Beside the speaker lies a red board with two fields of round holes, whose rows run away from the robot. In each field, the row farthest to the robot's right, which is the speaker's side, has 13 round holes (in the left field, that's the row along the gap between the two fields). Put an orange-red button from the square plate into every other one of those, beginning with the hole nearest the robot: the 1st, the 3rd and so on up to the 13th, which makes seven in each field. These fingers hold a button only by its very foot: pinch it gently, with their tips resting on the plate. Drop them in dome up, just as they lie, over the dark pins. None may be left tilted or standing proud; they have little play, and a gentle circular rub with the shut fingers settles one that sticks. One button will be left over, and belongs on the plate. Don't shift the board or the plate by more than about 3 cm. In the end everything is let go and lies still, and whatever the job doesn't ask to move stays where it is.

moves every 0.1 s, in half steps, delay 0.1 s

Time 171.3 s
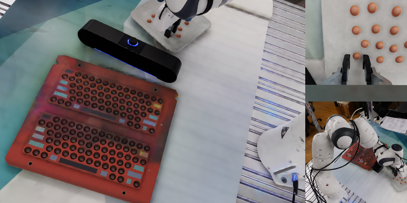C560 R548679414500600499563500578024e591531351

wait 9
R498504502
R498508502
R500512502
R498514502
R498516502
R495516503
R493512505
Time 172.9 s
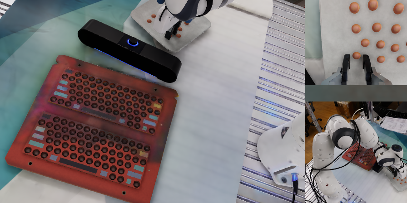C560 R549681413501600499563500578024e591532352

R491508507
R491506507
R491506507
R491506505
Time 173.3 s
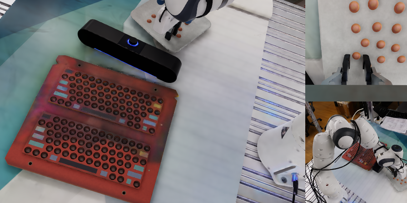C560 R548681413501600499563500578024e590532352

R493506503
R498506502
R500506502
R500506500
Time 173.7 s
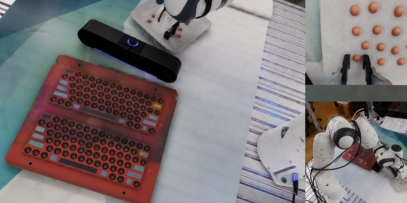C560 R547681414500600500563500578024e590533352

R500506500
R500504500500502500487
R500504498500502500487
R501504496500502500493
R501502496
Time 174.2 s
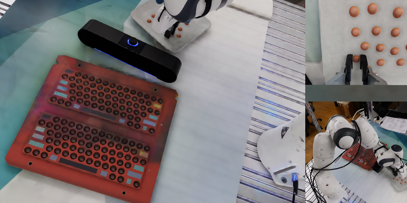C560 R547681414500600500563500578014e590533352

R501502496
R501502496
R501502496500502500506
R501502496
R501502496
R501502496
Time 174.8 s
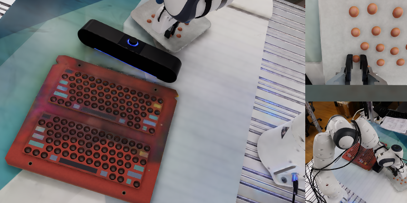C560 R547681414500600500563500577014e590533352

R501496496
R501492496
R501462494
R502432490
R501404482500504500500
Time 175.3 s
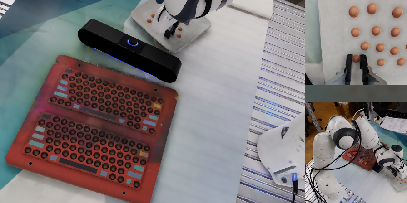C560 R547681414500600501564500577014e591531351

R504382472498508500500
R507378453498510498500
R512382433498512498500
R516404411498512498500
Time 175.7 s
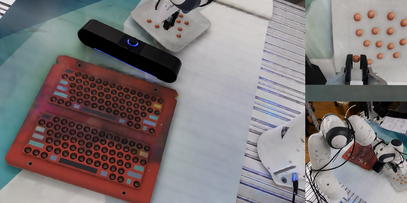C560 R544668412499600501568500573014e597527345

R518424398496512497500
R519448388496512497500
R518462385498514498500
R516472385498514498500
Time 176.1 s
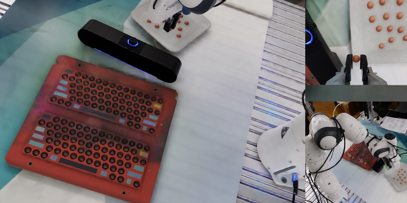C560 R542661399500600500573500568014e605522337

R514476385500512498500
R511476388500512500500
R511476390502512500500
R510476394502514502500
